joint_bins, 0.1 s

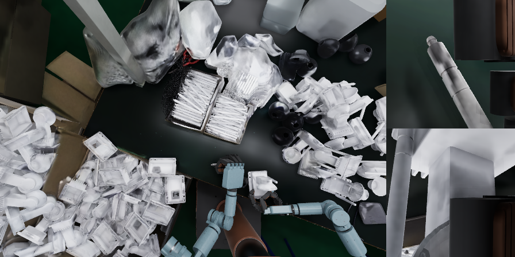R joints 99 -91 59 83 80 -68 28, 268 -78 41, 86 9 -51, -1 -98 -19, 69, tips -73 -65 114, -93 -149 119, -65 -153 116, -14 -81 61, 5 -92 53. L joints -88 -105 -55 44 -34 56 -103, 406 101 30, 18 50 -84, 94 17 30, 6, tips -68 87 94, -69 106 104, -42 103 94, -12 82 61, 8 92 54. Camera 499 264 1082, 7 0 -100, 1 -100 0

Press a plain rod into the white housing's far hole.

128 128 128 128 128 128 128 117 128 128 128 128 128 128 128 128 128 128 128 128 128 128 128 131 129 129 138 125 122 135 7 128 128 128 128 128 128 128 128 128 128 128 128 128 128 128
